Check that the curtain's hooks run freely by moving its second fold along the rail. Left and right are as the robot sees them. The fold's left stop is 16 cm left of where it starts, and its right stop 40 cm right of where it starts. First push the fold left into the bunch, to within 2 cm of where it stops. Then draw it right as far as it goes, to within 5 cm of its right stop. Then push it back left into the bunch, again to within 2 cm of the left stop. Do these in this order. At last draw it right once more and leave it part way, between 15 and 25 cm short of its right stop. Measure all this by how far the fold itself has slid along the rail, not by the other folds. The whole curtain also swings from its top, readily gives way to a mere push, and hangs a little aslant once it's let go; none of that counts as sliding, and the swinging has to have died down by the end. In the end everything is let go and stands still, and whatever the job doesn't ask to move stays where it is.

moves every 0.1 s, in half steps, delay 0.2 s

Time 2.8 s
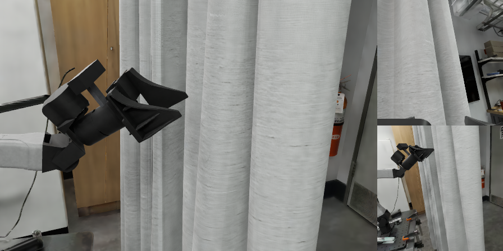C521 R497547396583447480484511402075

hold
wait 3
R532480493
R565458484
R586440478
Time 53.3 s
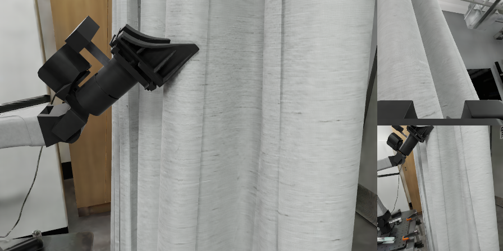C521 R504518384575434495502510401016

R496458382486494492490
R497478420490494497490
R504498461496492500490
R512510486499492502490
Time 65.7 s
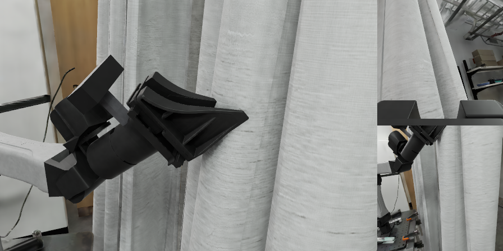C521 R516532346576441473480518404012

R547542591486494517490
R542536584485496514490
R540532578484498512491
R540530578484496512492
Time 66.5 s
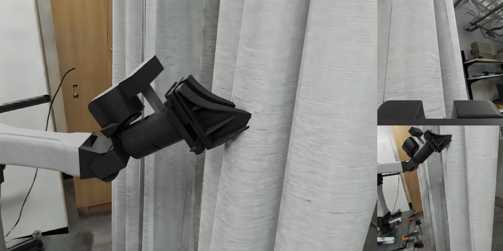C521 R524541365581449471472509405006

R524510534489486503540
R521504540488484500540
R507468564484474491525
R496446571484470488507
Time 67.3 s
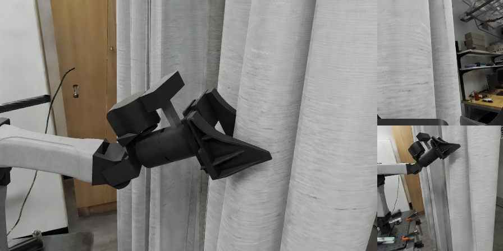C521 R529549363584456467467508406061

R465474537492484491513
R440498537492488493513
R431526532494490499506
R437556529497494505500
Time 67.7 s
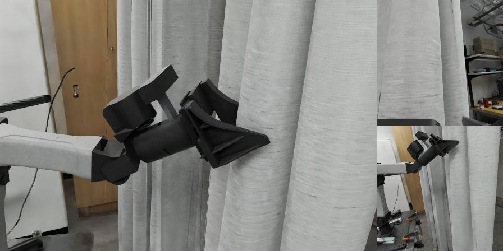C521 R524544368582450474473507404075

R449578524497496510500
R459588523497496514500
R476572514499498513500
R478558510499498511500
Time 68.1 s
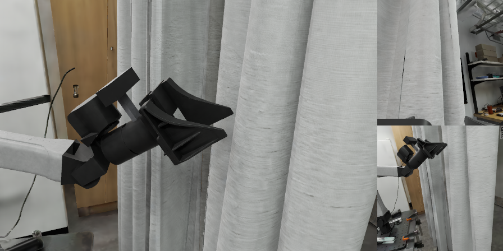C521 R512548373582448476476506403074

R476552509500500509500
R476554509500500509500
R482552508500500509500
R488552505500500509500
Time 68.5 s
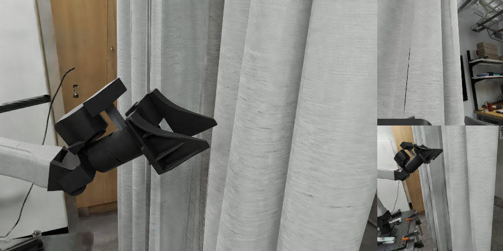C521 R506551375582448478477505403074

R494552503501500510500
R495550504501500510500
R494548503501500510500
R492546502500500509500
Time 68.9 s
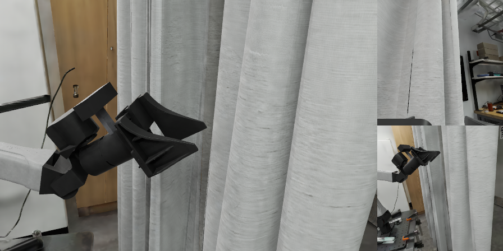C521 R503553376583448478477505403074

R495544501500502509500
R501542503500500509500
R506542501501500510500
R509542500501500510500
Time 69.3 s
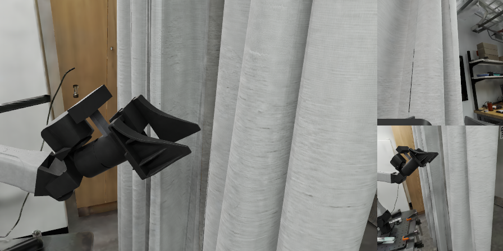C521 R501554376582448478477505403074

R507542500501500510500
R509542500501500510500
R507534500500500507500
R504518500
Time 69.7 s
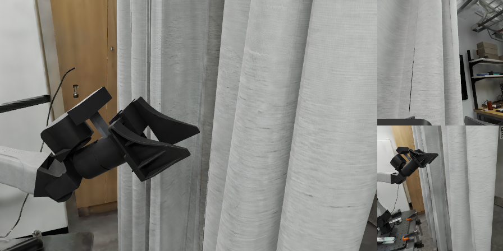C521 R501557376583449478477504403074

R504512500
R503506499
R503504499
R503504499
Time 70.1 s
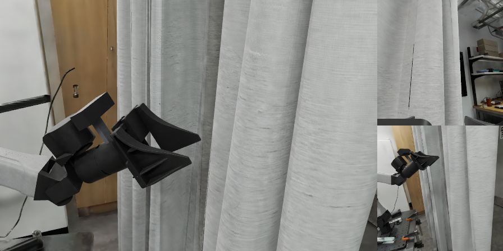C521 R501559376584451478477504403074

R503502499
R503504499
R503502499
R503502499
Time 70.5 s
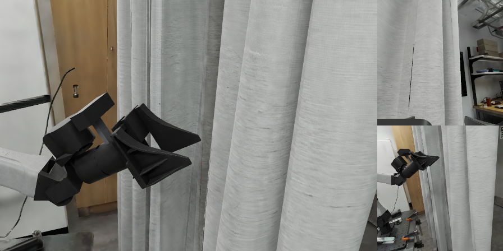C521 R501559376584451478477504403074

R503502499
R503504499
R503502499
R503504499
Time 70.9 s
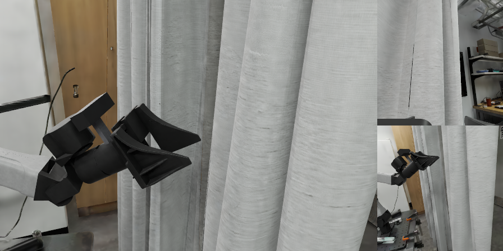C521 R501559376584451478477504403074

hold
R503502499
hold
hold
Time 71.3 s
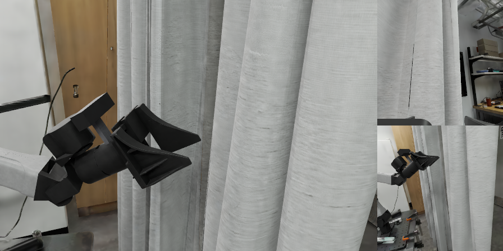C521 R501559376584451478477504403074

done
